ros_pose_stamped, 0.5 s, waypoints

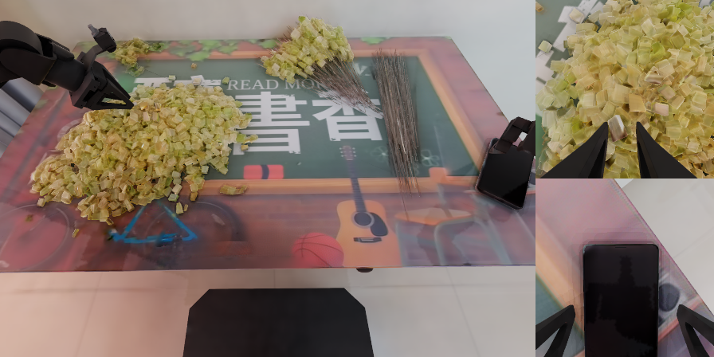R 489 -490 36, 31 -22 -93, -59 -80 -1, 99. L 627 335 78, 26 -47 -84, -87 -50 1, 27. Base. Camera 220 25 441, 50 0 -87, -1 -100 -1
right_pose: {position: {x: 0.4889, y: -0.4902, z: 0.0358}, orientation: {x: 0.932, y: -0.308, z: 0.183, w: 0.057}}
right_gripper: {position: 0.0987}
left_pose: {position: {x: 0.6272, y: 0.3350, z: 0.0785}, orientation: {x: 0.832, y: -0.478, z: 0.241, w: 0.143}}
left_gripper: {position: 0.0270}
base: {forward: 0.0000, left: 0.0000, turn_left: 0.000}

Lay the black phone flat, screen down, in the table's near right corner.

right_pose: {position: {x: 0.4913, y: -0.4914, z: 0.0268}, orientation: {x: 0.932, y: -0.308, z: 0.183, w: 0.058}}
right_gripper: {position: 0.0997}
left_pose: {position: {x: 0.6312, y: 0.3300, z: 0.1022}, orientation: {x: 0.832, y: -0.478, z: 0.241, w: 0.147}}
left_gripper: {position: 0.0287}
